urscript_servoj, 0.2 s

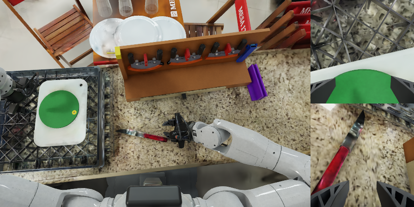R joints 34 -17 -51 -138 38 16 25, 294 -58 103, 20 66 -72, 91 15 39, 32. L joints -59 -43 94 -70 138 26 69, 397 521 164, -1 0 -100, 99 -17 -1, 75. Camera 137 4 974, 30 -1 -95, 0 -100 1
servoj([0.6018, -0.2956, -0.8986, -2.4143, 0.6710, 0.2871, 0.4299]) # right
rq_move(163) # right
servoj([-1.0337, -0.7543, 1.6382, -1.2174, 2.4063, 0.4611, 1.2031]) # left
rq_move(41) # left

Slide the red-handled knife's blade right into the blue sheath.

servoj([0.4897, -0.3248, -0.8735, -2.4074, 0.9643, 0.3391, 0.2771]) # right
rq_move(160) # right
servoj([-1.0294, -0.7570, 1.6396, -1.2179, 2.4054, 0.4613, 1.1997]) # left
rq_move(40) # left
